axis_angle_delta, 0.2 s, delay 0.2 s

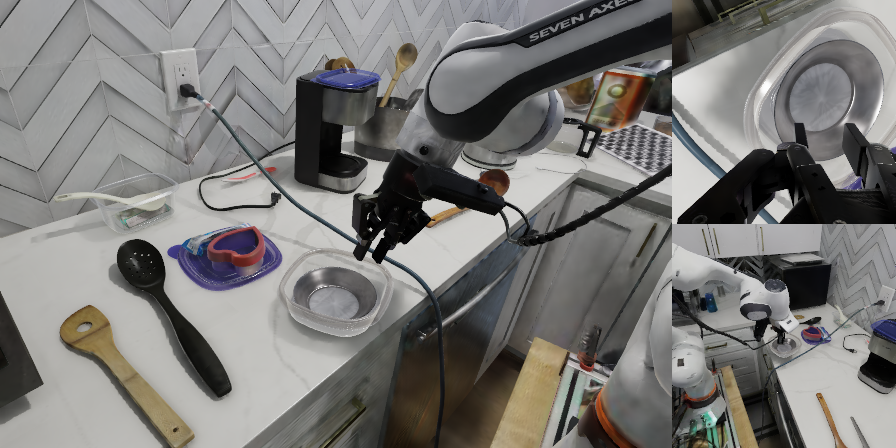R 401 40 97, 21 31 -93, 47 80 37, 32. Camera 152 509 476, 47 -70 -53, -80 -59 6

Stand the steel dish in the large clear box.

position: 0.1 -0.1 4.7; rotation: -0.83 0.56 -0.03 21.4; gripper: 5.0
